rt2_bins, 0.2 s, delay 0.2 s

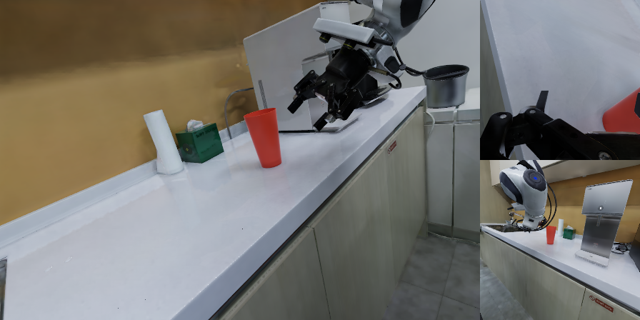R 496 -4 126, 51 64 -58, 86 -34 39, 84. Camera 188 443 241, 74 -60 -30, -67 -70 -25

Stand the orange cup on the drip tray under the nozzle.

0 135 121 122 146 128 105 0
